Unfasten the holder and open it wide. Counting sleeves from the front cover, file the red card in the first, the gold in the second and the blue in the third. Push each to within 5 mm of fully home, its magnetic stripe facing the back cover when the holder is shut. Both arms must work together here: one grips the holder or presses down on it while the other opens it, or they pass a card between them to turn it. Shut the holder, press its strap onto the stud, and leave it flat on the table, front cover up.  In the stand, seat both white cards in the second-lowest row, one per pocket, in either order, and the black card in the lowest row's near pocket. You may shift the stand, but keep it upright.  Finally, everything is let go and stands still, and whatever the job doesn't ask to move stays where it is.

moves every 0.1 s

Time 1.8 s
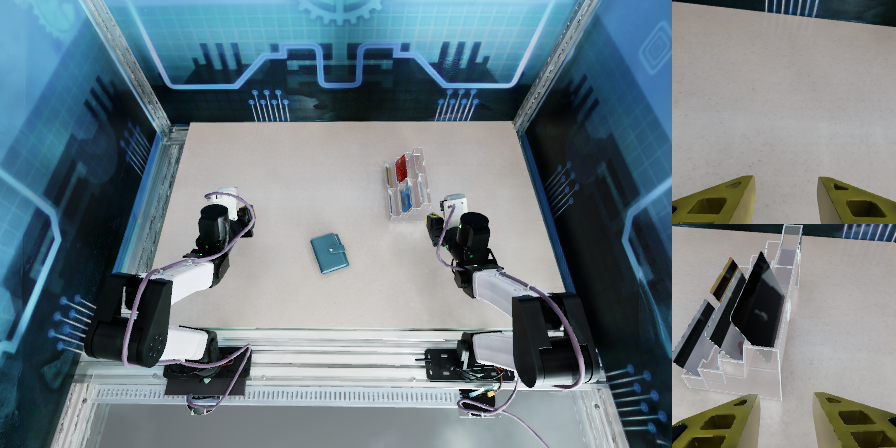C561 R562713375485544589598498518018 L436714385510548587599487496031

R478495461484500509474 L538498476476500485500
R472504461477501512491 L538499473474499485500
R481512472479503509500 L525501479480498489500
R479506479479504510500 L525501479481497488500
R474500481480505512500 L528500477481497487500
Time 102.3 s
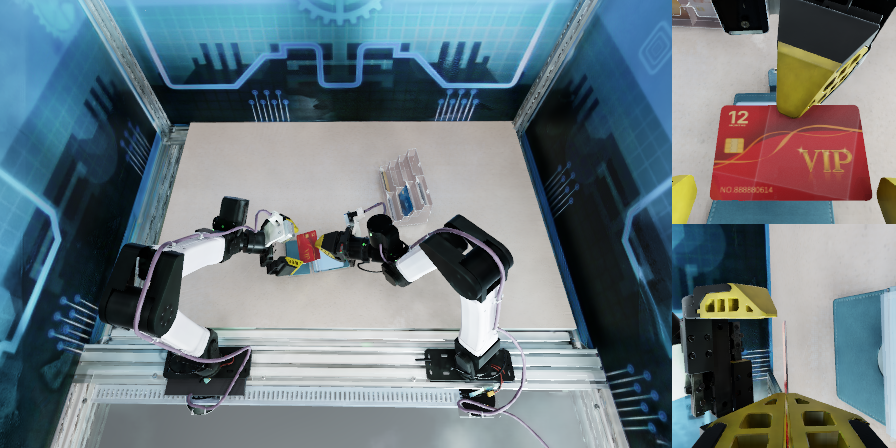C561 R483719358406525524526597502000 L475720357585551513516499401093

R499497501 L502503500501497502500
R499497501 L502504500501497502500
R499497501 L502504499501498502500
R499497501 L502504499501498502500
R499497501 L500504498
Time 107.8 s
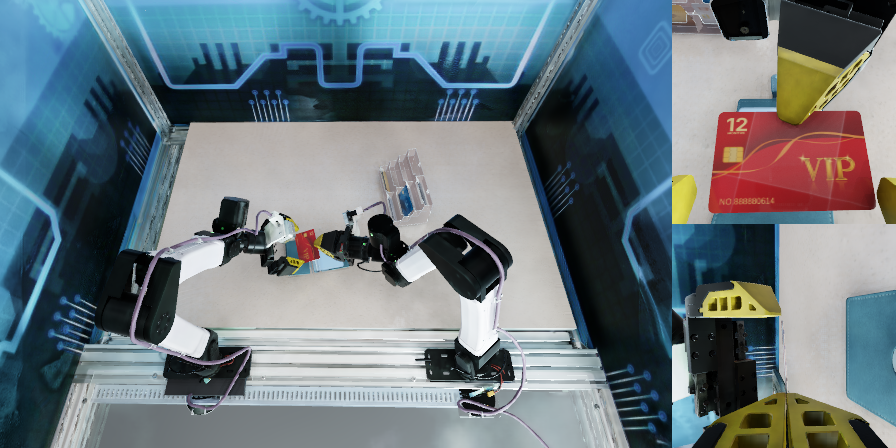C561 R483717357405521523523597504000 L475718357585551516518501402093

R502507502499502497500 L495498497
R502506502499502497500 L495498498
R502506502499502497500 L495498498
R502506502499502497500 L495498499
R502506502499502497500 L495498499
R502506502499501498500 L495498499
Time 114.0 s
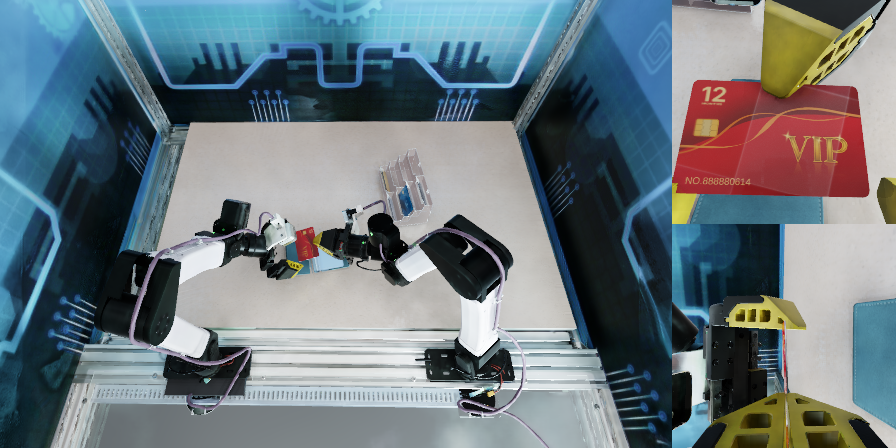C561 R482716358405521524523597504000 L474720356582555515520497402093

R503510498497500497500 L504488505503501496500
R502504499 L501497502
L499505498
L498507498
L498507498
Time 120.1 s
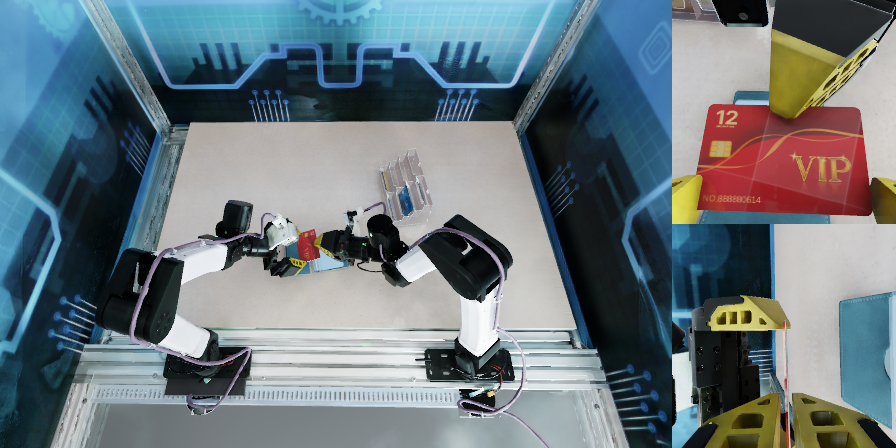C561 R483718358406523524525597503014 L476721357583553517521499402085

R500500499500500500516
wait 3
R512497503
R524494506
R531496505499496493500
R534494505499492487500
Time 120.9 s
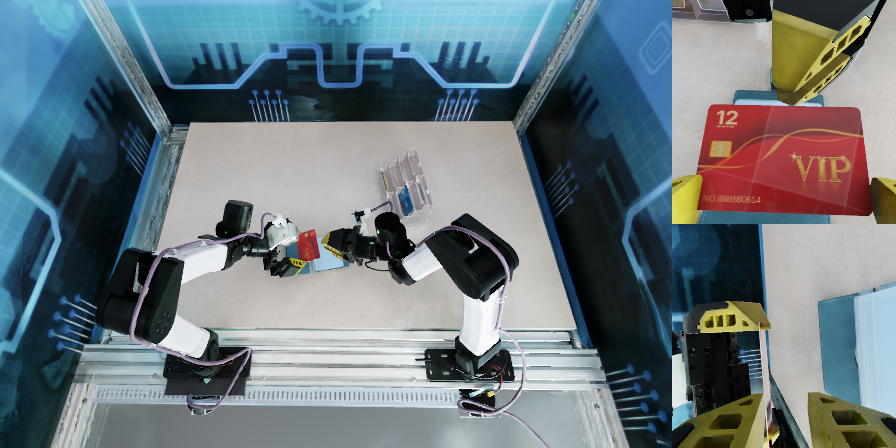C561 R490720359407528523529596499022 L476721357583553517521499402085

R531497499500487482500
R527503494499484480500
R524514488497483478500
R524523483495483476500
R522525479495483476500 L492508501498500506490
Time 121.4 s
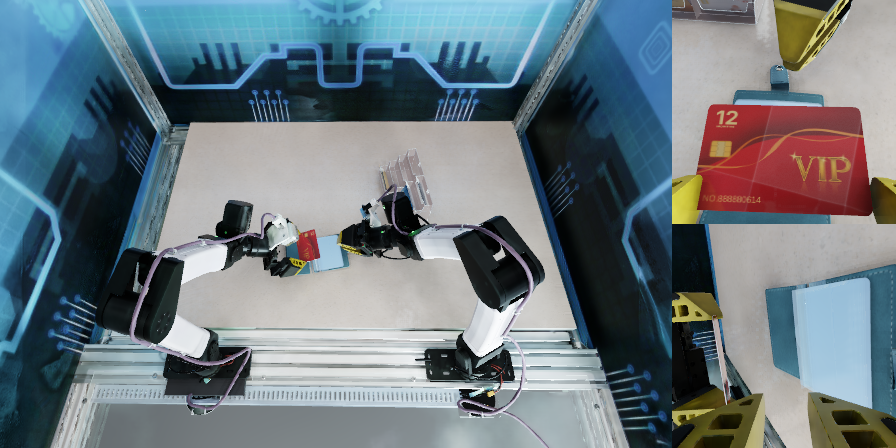C561 R499724359414551509551586502022 L476721357583553517521499402085

R521525479495483476500 L484517502497501513490
R519527481496484477500 L479522502496501518490
R517529483495487478500 L478519506498502518490
R515528484495489480500 L480516505499502517490
R512518487496492485500 L485511503499502512490
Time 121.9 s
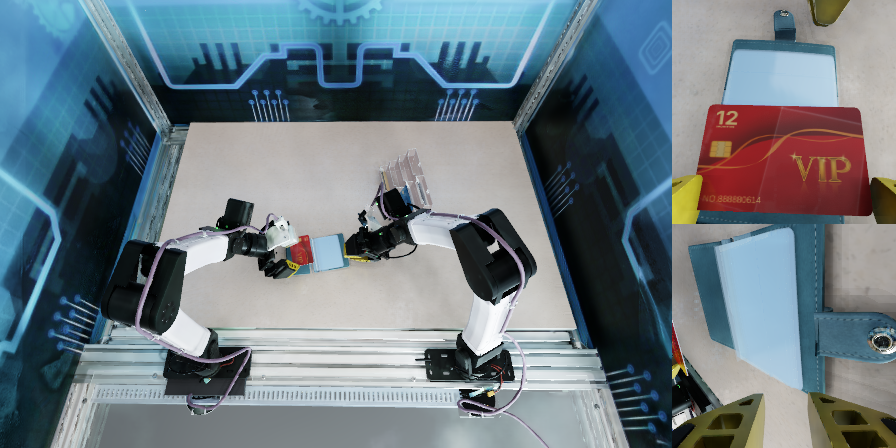C561 R504732355428569494569572507022 L471729357573567514521498402085

R507509492498494491500 L487509502499502511490
R503503494500496495500 L488507503500502509490
R501501496500497497500 L488506505500502509490
R500500497500497497500 L489505505500502508490
R500499497499497497500 L489505505500502508490
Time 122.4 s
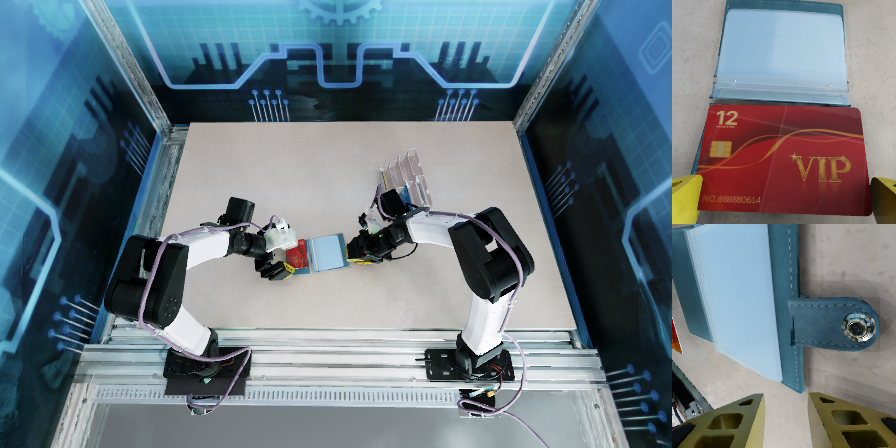C561 R506734353432573491572568509022 L467733357566574512520498402085

R499499498 L490504504500502508490
L490504504500501507490
L492501504500501505490
L494499504501501504490
L496498504
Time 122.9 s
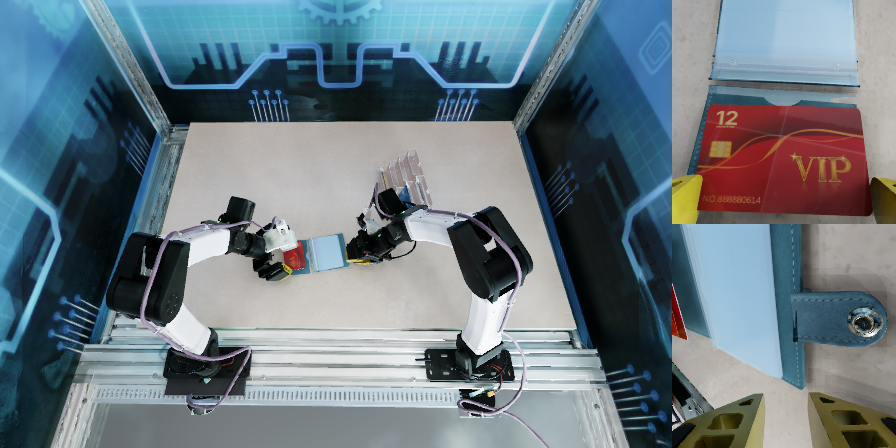C561 R506734353434574489573567510022 L465735357561578511520499402085

L497497504
L498496504
L498496504
L498496504
L499498502
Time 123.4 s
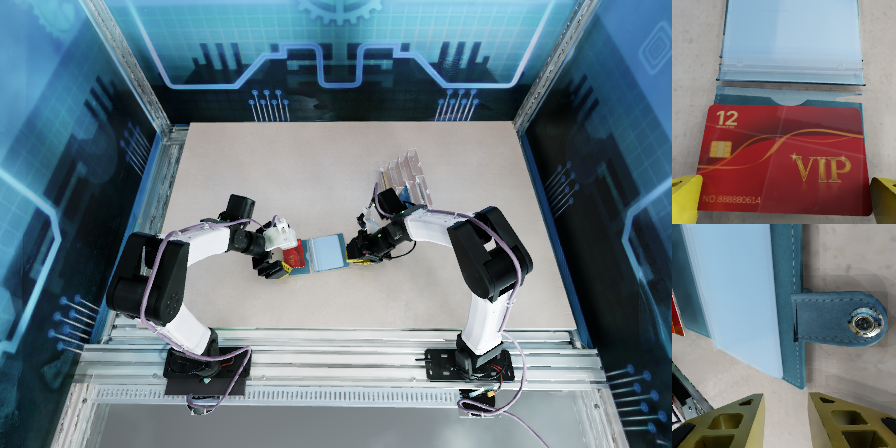C561 R505734353434574489573567510022 L465734358561579512519500402085

L499499500
hold
hold
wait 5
L505501502
L510502502
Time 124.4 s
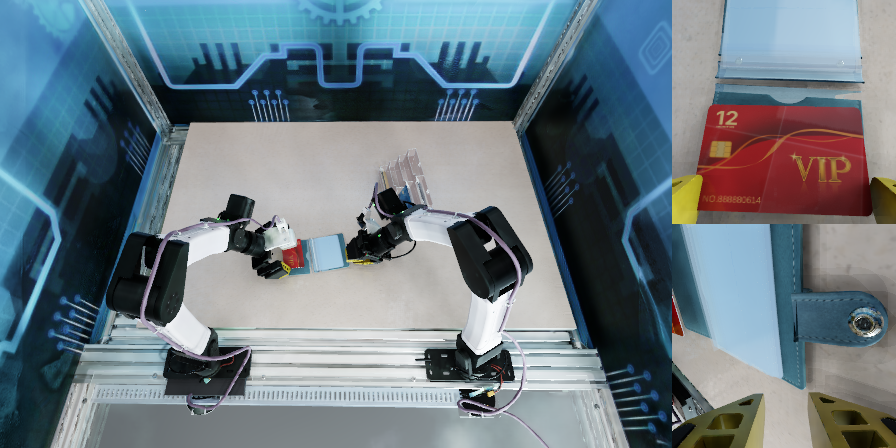C561 R505734353434574489573567510022 L464734358560579511518500402085

R495500501 L514503502
R489500501 L518504502
R485500501501501501500 L520504503
R483499503 L520503505500500499490
R489499504501503501500 L516502506
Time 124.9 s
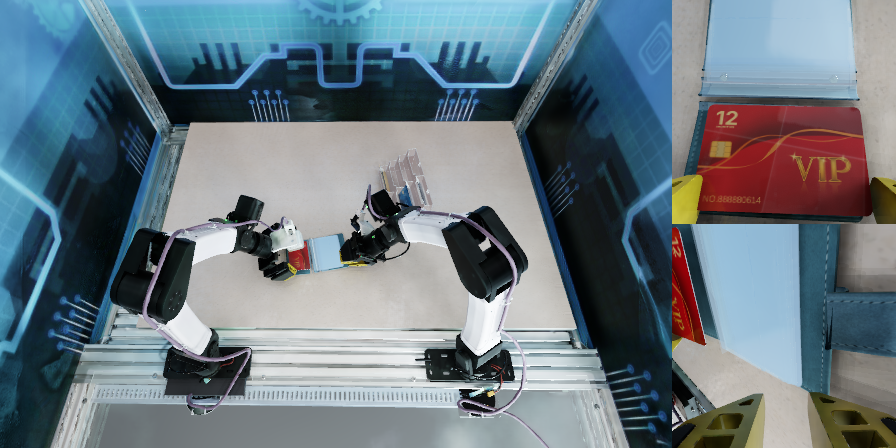C561 R501734352434574488573567510022 L469736357559580509517499401085

R494499506501503500500 L512502506
R498499506501503500500 L510503504
R499499506 L509504503
R499500505 L510505503
R499502505 L509505503
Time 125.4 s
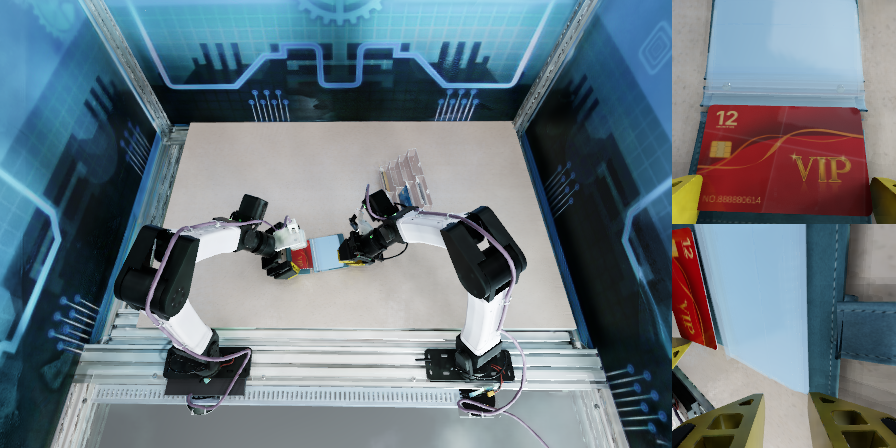C561 R500734352434574489573567509022 L470736358559580509517499401085

R499505504 L508505502
R499506503 L507503502
R500506502 L507504501
R500506501 L507505501
R501507500 L506505500
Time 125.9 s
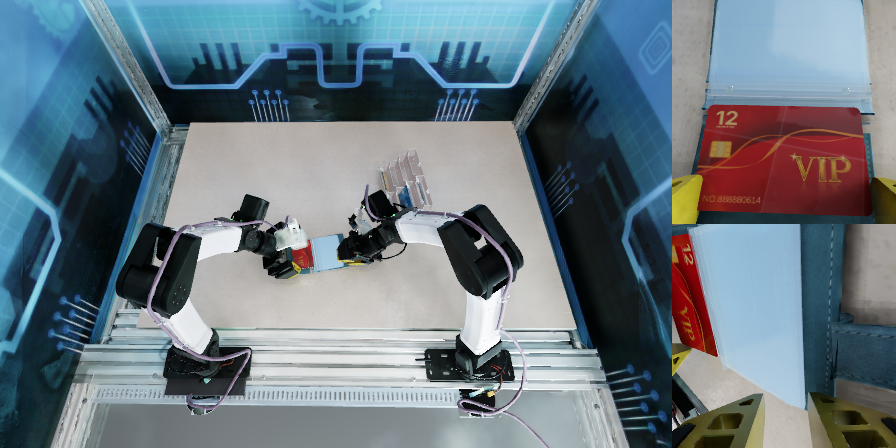C561 R500736354433574490573568509022 L471737359560580510517499402085

R501507499 L506504500
R502506498 L506503499
R502505498 L506503499
R503505497 L506503499
R503505496 L505503499
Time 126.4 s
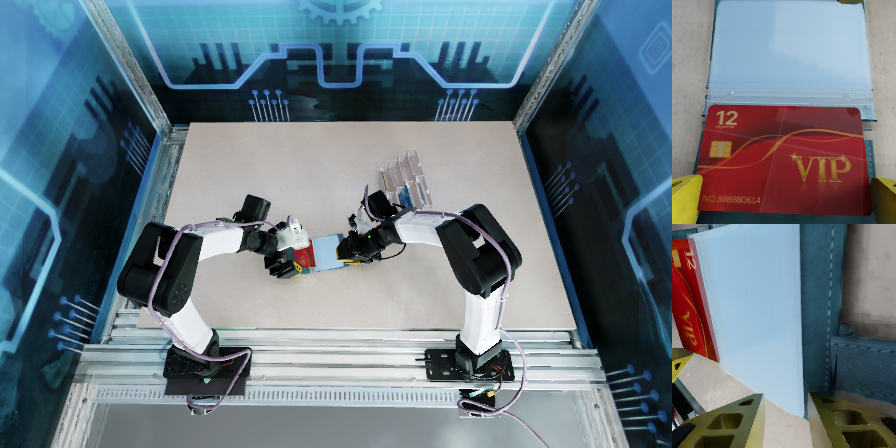C561 R499736354433573491573568510022 L472737359560579510517500401085

R503505496 L502503498
R503505496 L500503498
R503505496 L499503497
R503504496 L499503496
R503503497 L499503496
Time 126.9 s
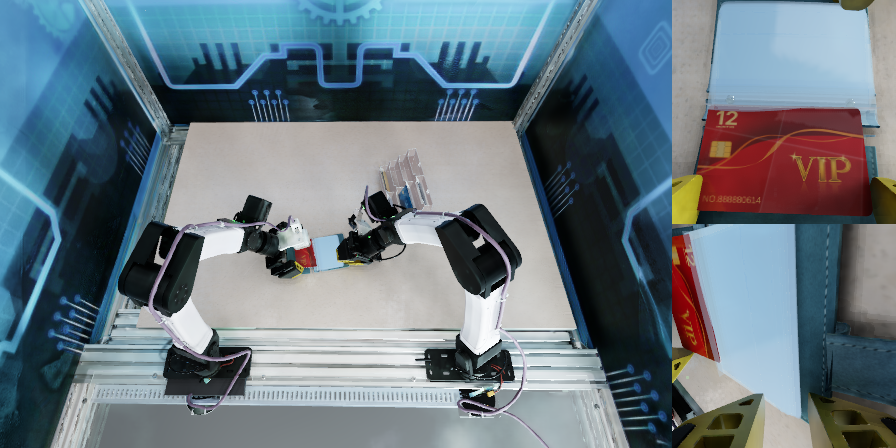C561 R500737354433574491573568510022 L472738359560579511518500402085

R502503497 L499502497
R502502497
R502502497
R502502497
R502502497 L500501499
R502502497 L500502499
R502502497 L500502499
R502502497
R502502497
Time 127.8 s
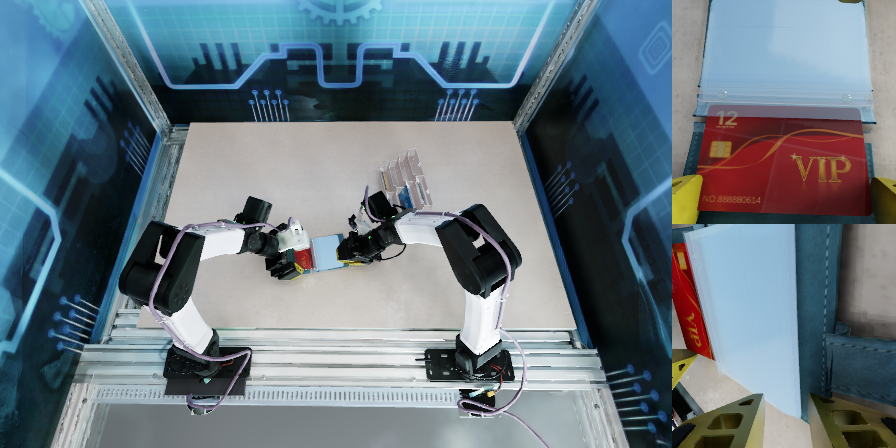C561 R500737354433573491573568510022 L472738359560579510518499402085

R502502497
R502502497
R502502497
R502502497
R502502497
R502502497
R502502497
R502502497 L500501500
R502502497 L500501500
R502502497
R502502497
R502502497
R502502497
R502502497
R502502497
R502502497
R502502497
R502502497
R502503497
R502502497 L500501500
R502502497 L500502500
R502503497
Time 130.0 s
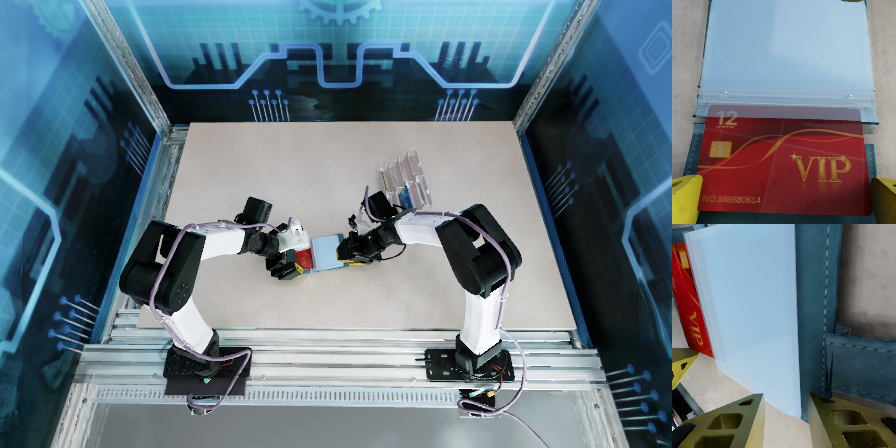C561 R499737354433573491573568510022 L472739359560579510518499402085

R502502497
R502502497
R502502497
R502502497
R502502497
R502502497
R502502497
R502503497
R502502497
R502502497
R502502497 L499502499
R502502497
R502503497
R502503497
R502502497
R502502497
R502502497
R502502497
R502502497
R502502497
R502502497
R502502497
R502502497 L499502499501500500490
R502502497 L499501500
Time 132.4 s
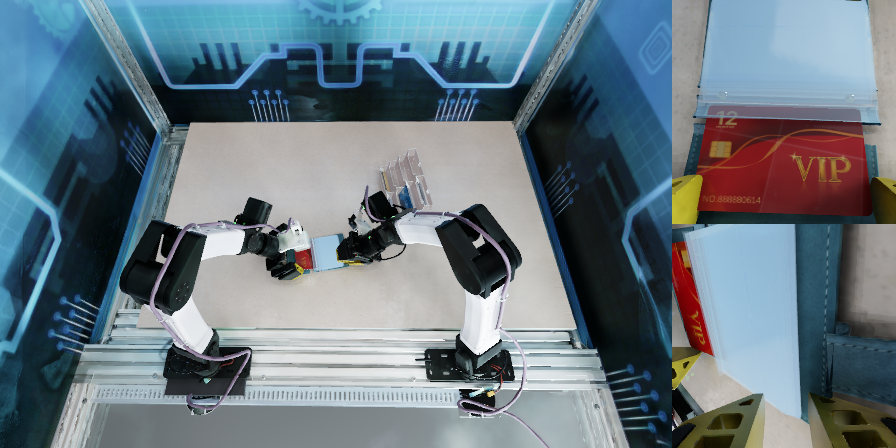C561 R499737354433573491573568510022 L472739359560579511518500402085

R502503497 L499501499
R502503497
R502502497
R502502497
R502502497
R503503497
R502503497
R502502497
R502502497
R502503497 L499495500
R502502497 L499488501
R502502497 L499489500
R502503497 L499489501
R502502497 L502487501
R502503497 L504485501499500501490
R502502497 L504486501
R502503497 L503486501
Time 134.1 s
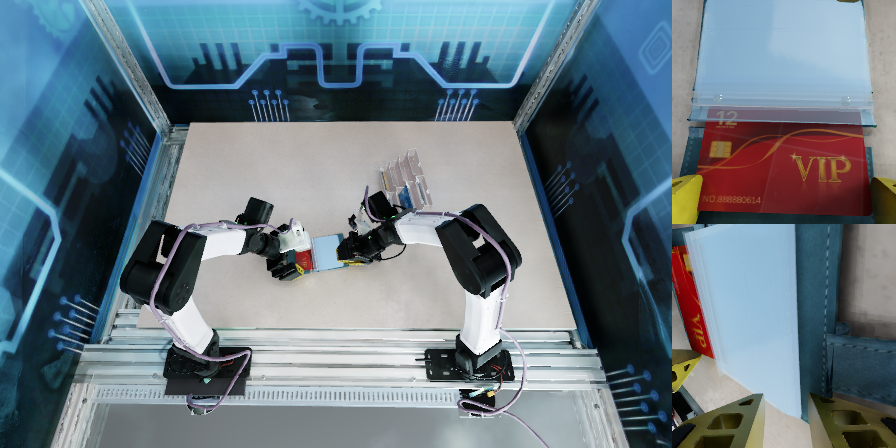C561 R499737354433573491573568510022 L473739358560579510517500401085

R503503497 L502486503
R502502497 L502486503
R502503497 L502486504
R502502497 L502486504
R503503497 L502487504
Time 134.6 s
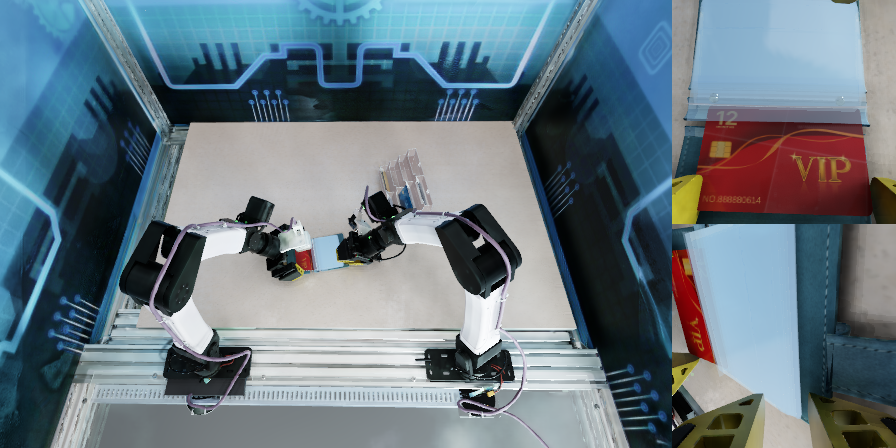C561 R499737354433573491573568510022 L473738358559580509517498401085

R503503497 L502489504
R503502497 L501493504
R503502497 L501495504
R503503497 L502496504
R503503497 L502496503
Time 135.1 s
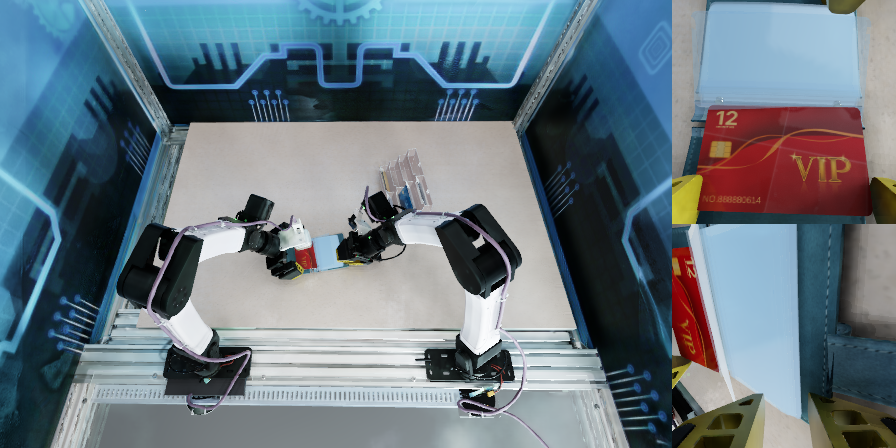C561 R499737354432573491572568510022 L473736358559580509518498402085

R503503497 L502497503
R503502497 L502497503
R503502497 L502497503
R503503497 L502497503
R503502497 L501497503
R503503497 L501498502
R503503497 L501498502
R503503497 L501498502
R503503497 L501499502
R503503497 L501499502
R503503497 L501499502
R503503497 L501499502
R503503497
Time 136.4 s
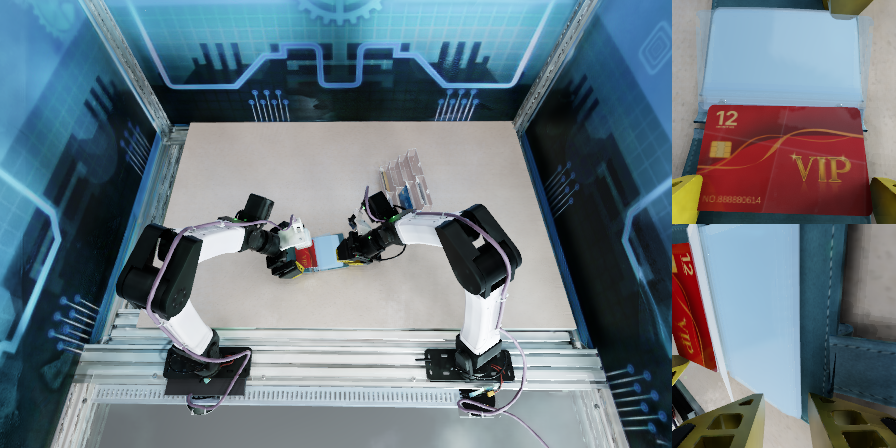C561 R499737354432573491572568510022 L473736359559580510518499402085

R503503497
R503503497
R503503497
R503503497
R503503497 L504500501
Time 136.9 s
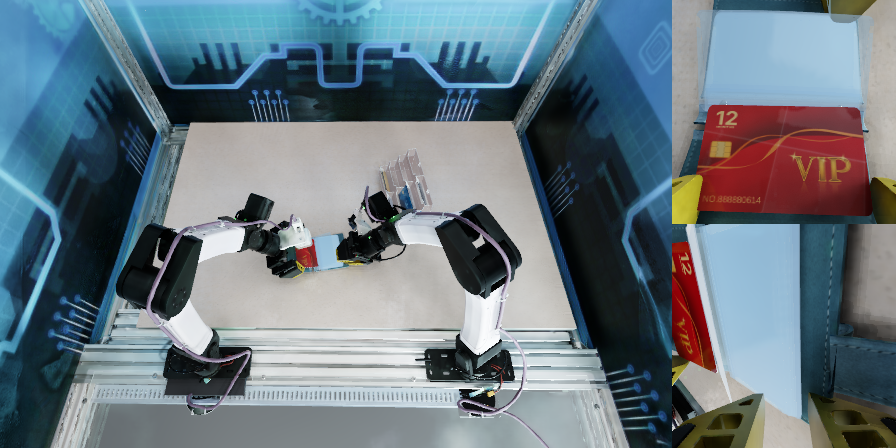C561 R499737354432573491572569510022 L473736359559580510518499402085

R503503497 L507501501
R503503497 L509501502
R503503497 L509504501
R504503497 L508506501
R504503497 L507508500
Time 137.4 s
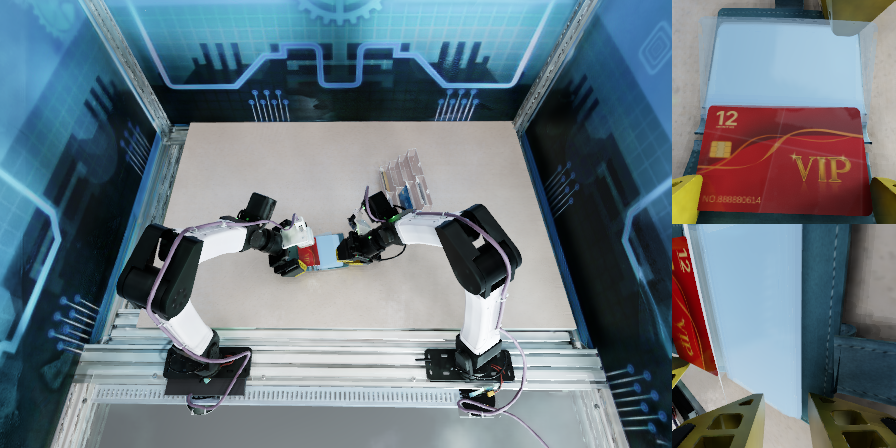C561 R499737354432573491572569510022 L475735360560579511517501402085

R504503497 L507509500
R504503497 L505511500
R504503497 L504512499
R504503497 L503512498
R504503497 L502513497
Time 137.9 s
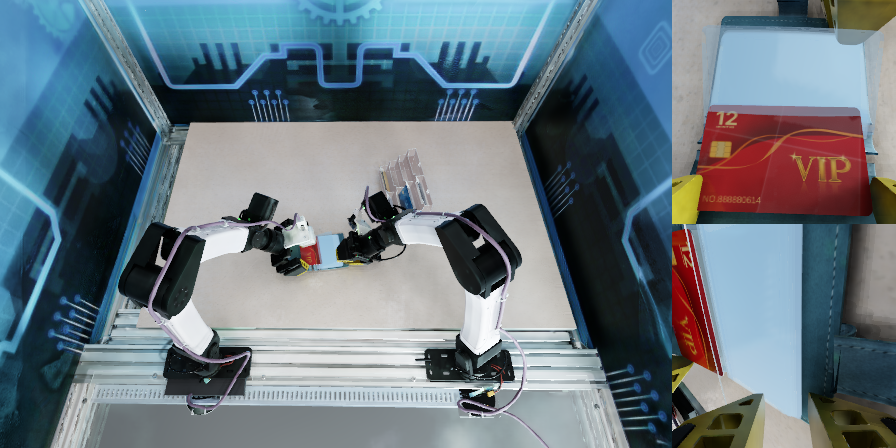C561 R499737354432573491572569510022 L476735360561579512517502402085

R503503498 L501512497
R503503498 L501512496497499502490
R503502498 L500512495497499502490
R503502498 L500512495497500502490
R503502498 L499512495497500502490
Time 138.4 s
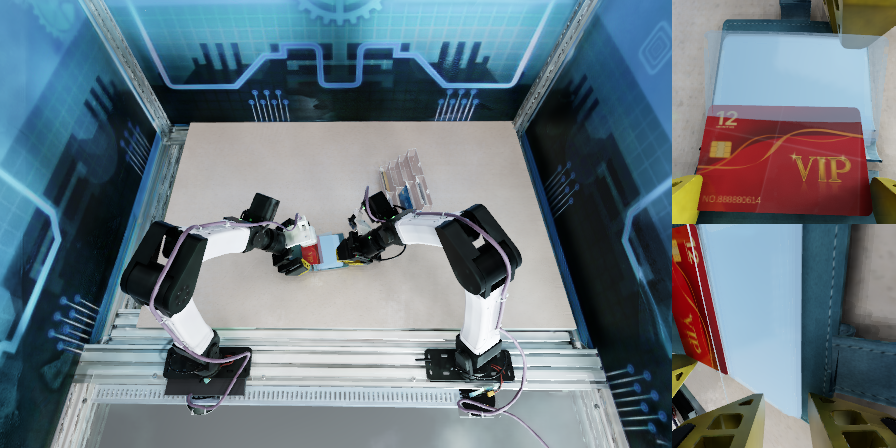C561 R499737354432573491572569510022 L477736361561578512518502402085

R503502498 L498510495497500502490
R502502498 L497507495498500502490
R502501498 L497506495
R502501498 L497506495
R502501498 L497505495
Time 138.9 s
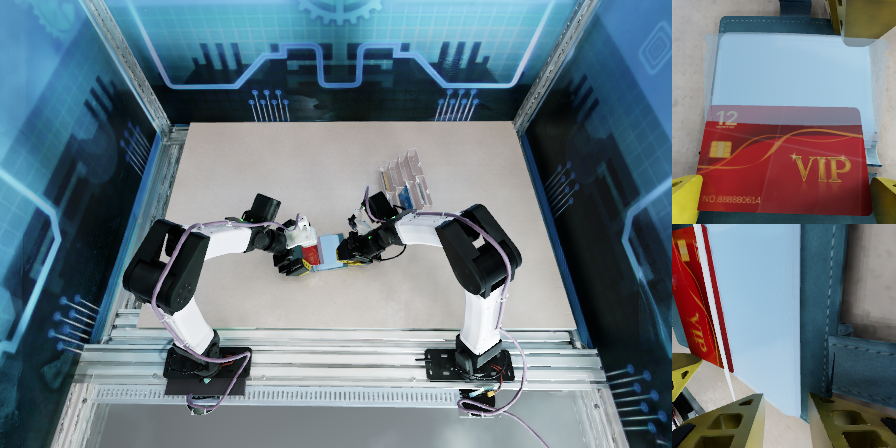C561 R499737354432573491572569510022 L477737361561578512518501402085

R502501498 L497505495
R502501498 L497505495
R502501498 L497505495
R502501498 L497505495
R502501498 L497505495
R501501498 L497505495
R501501498 L497505495
R502501498 L497504495
R502501498 L496502495498500502490
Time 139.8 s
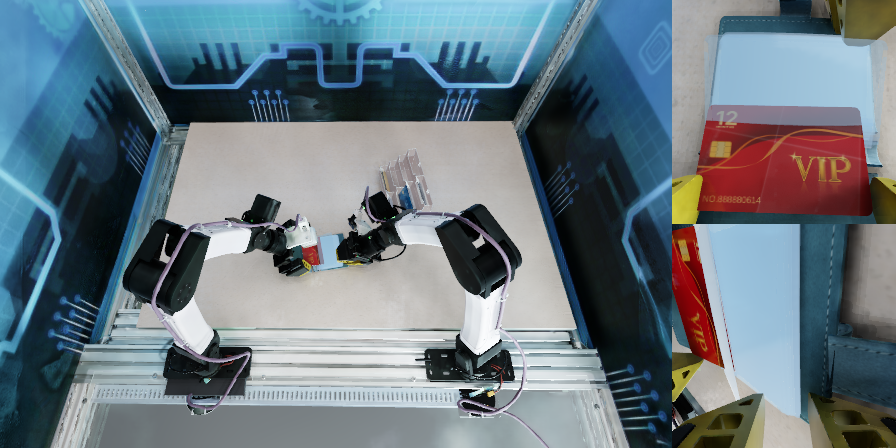C561 R499737354432573491572569510022 L477737361561578512518502402084

R501501498 L496499495498500502490
R501501498 L490499495
R501501498 L484499494
R501501498 L485499494
R501501498 L482499492497499502490
R501501498 L481499493498499502490
R501501498 L479499493498499502490
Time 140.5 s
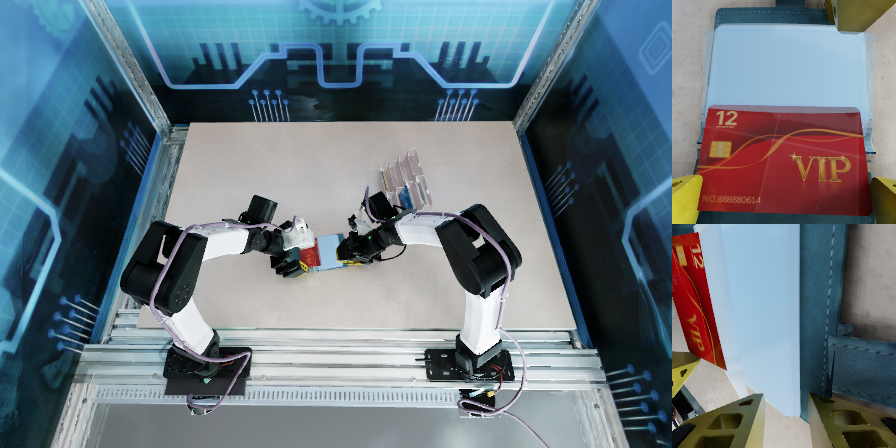C561 R499737354432573491572569510022 L475737360561578512517502401084

R501501499 L481499494498499502490
R501501498 L485493495498499502490
R501501498 L488487496498499502490
R501501498 L491484500
R501501499 L495483503
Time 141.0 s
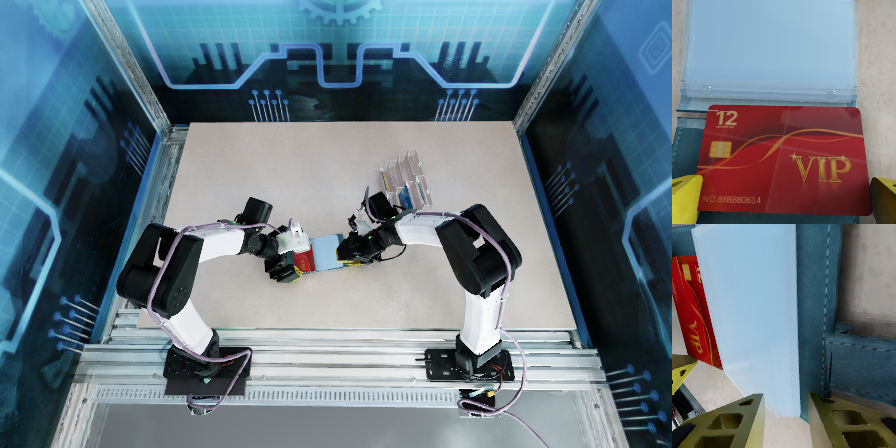C561 R499737354432573491572569510022 L472738356558581507517496402084

L497483508504500498490
L498482511505499498490
L498482512505499497490
R501501499 L498482512505499497490
L500483512506500497490
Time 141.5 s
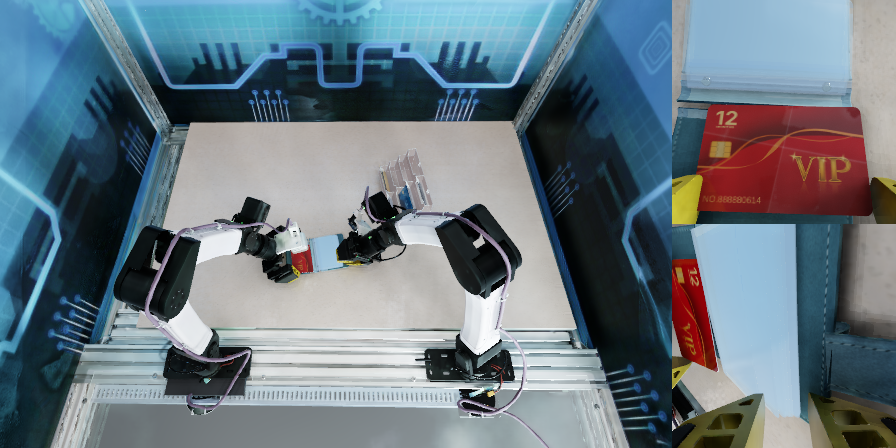C561 R499737354432573491572569510022 L470737356558581508518496402084

L502486511505500497490
R501501499 L504490508504501498490
L503494505
L502497502
L501499501
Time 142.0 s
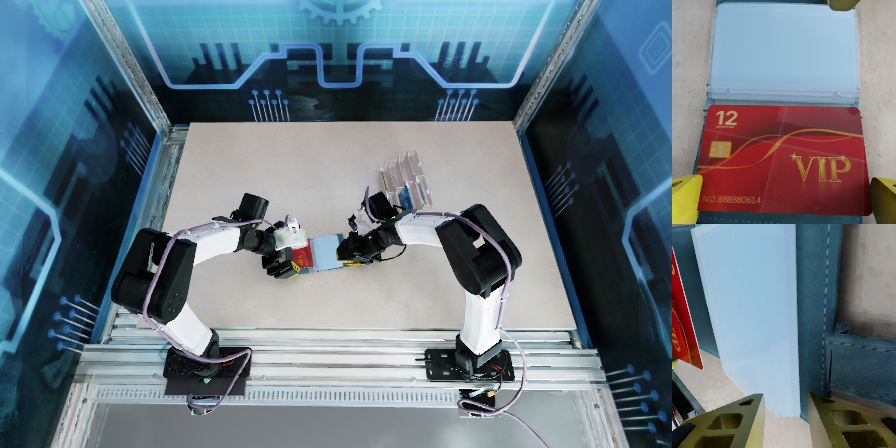C561 R499737354432573491572569510022 L470734358559580510518500402084

hold
hold
hold
hold
L507501503
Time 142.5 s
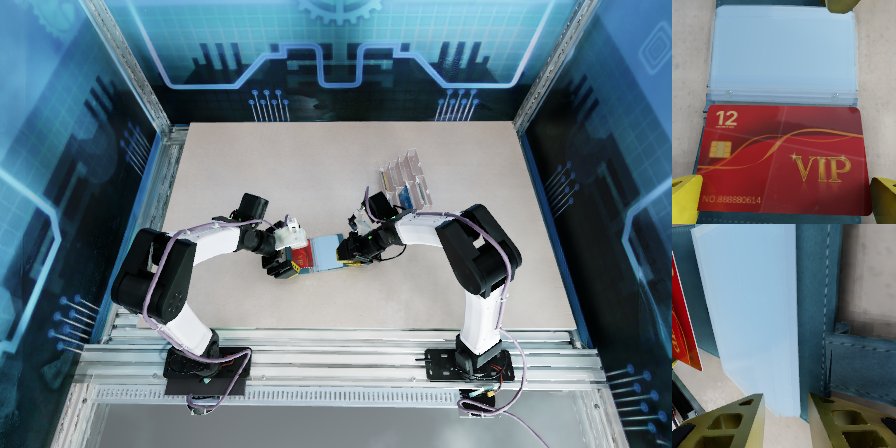C561 R499737354432573491572569510022 L471734358559580510517500402084

L512502504
R501501499 L512502504
L514505504
L514508503
L514510504498499502490
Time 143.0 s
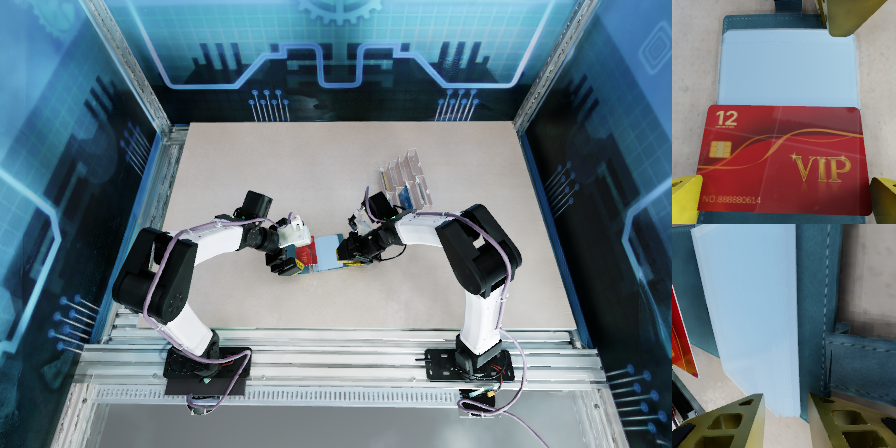C561 R499737354432573491572569510022 L474732360561579511516501401084

L511511504498498502490
L508512503498498502490
L506514502498497502490
L506515502498498503490
R501501499 L506515502498498503490
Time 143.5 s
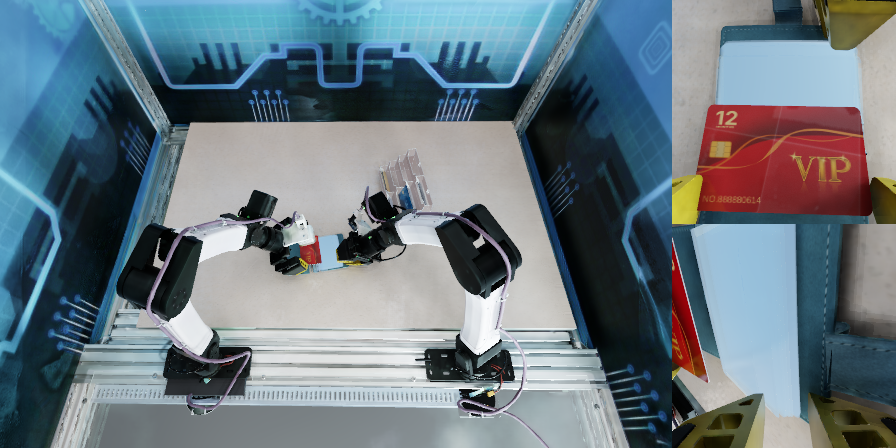C561 R499737354432573491572569510022 L476733360561578510515501401084

L505515502498498503490
L503514502499497503490
R501501499 L503514502499497503490
L502515502499497503490
L501515500498498503490
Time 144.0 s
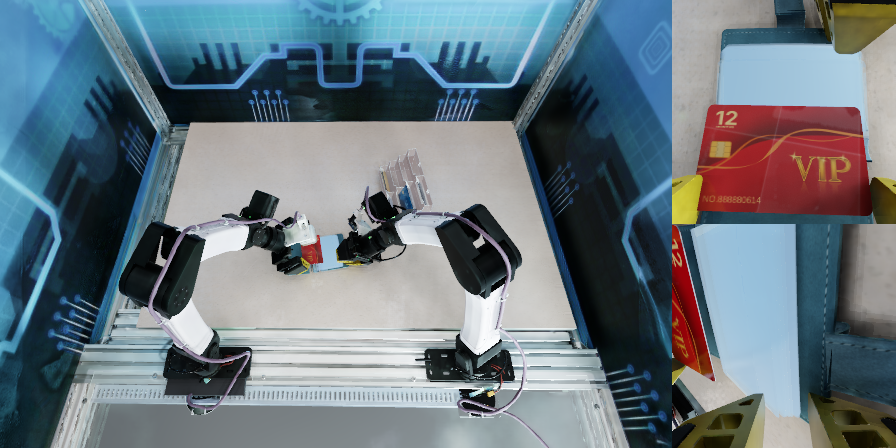C561 R499737354432573491572569510022 L477734361562578511516501401084

L501515499498498503490
L501515499498498503490
L501514499498498503490
L500514499498498503490
L500512498498498503490
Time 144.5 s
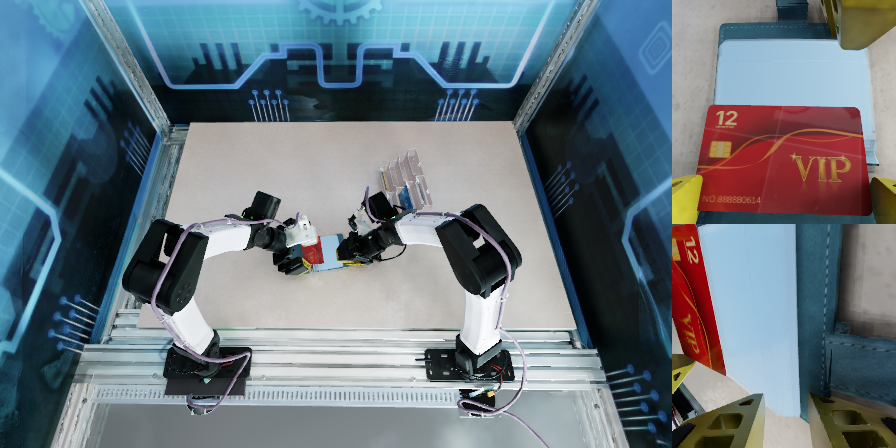C561 R499737354432573491572569510022 L478736361561579510516501401084

L499508498499498503490
L498507498498498502490
L497506497498499502490
L496506497498499502490
L496506496498499502490
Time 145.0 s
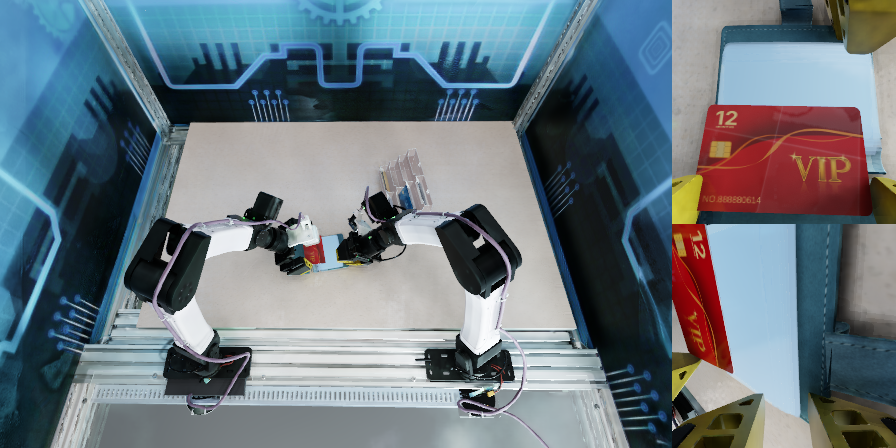C561 R499737354432573491572569510022 L478736362561579511517502401084

L496506496498499502490
L496505496498499502490
L496505496498499502490
L496505496498499502490
L496505495497499502490
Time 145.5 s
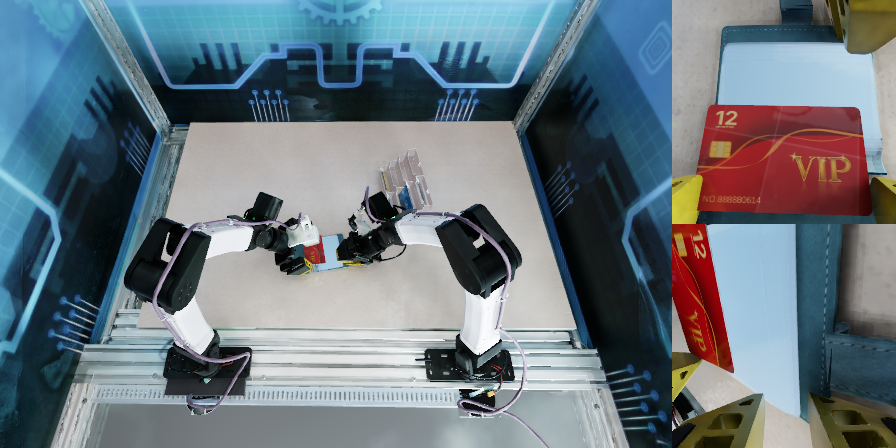C561 R499737354432573491572569510022 L479736362561579512517502401084

L496504495497499502490
L497504497
L497504497
L497504497
L497504497
L497504497
L497503497
L498499499
L500494501
L500494501
L500494501
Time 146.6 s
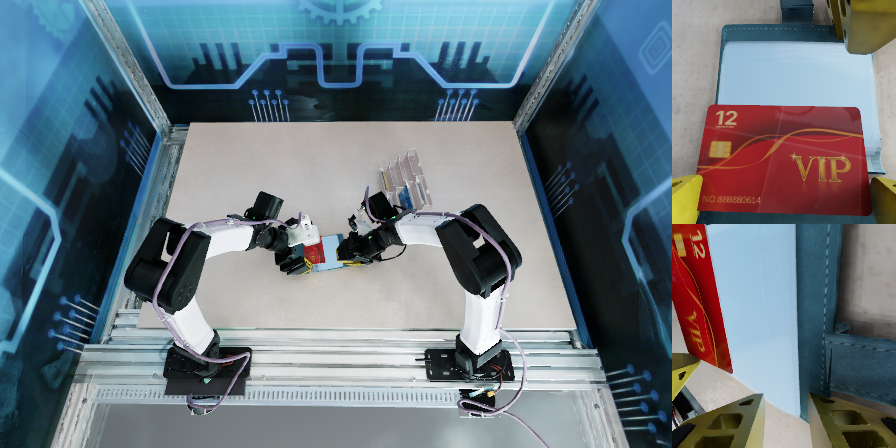C561 R499737354432573491572569510022 L478736362560579511517501402084

L499494499
L498494497500501501490
L492495496
L486495495
L487495495
L484496494
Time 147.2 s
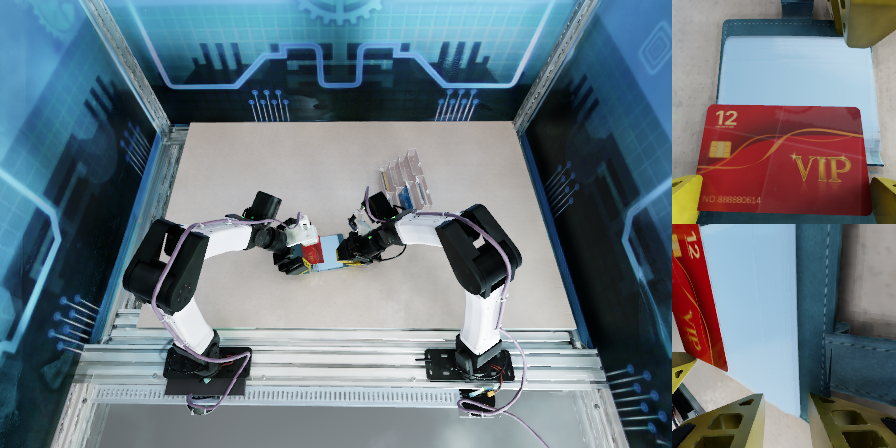C561 R499737354432573491572569510022 L477736361560579511517501402084

L484497494
L484497494
L486497494
L491497495
L494498496
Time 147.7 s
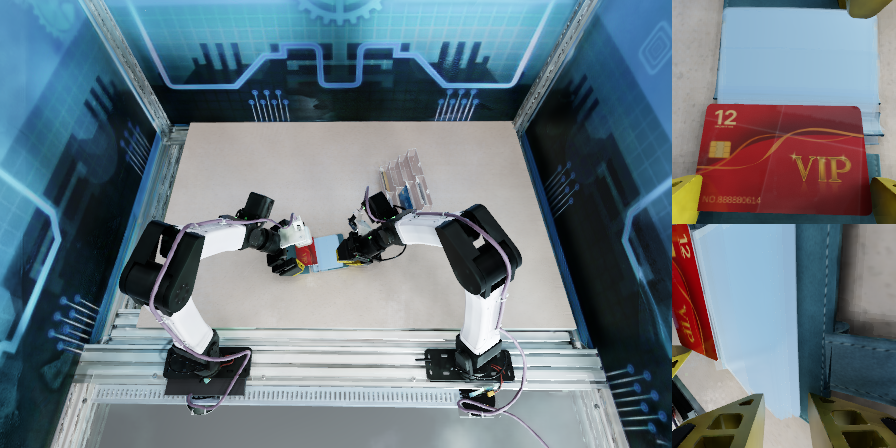C561 R499737354432573491572569510022 L473737361559580511518500402084

L497497496
L499497497
L501497497
L503497498
L503497498
L502496498
L502496499
L502496499
L502496499
L502496499
L502496499
L502496499
L502496499
L502496499
L502496499
L502496499
L502492499
L502488499
L502484499
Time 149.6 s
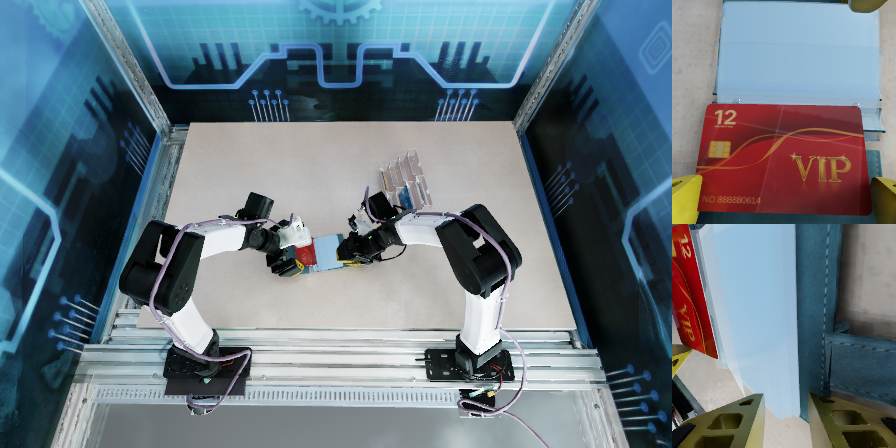C561 R499737354432573491572569510022 L472737360558581511519500402085

L503480499
L503480500502502498490
L505480501503502497490
L507480503504503495490
L509479505504503494490
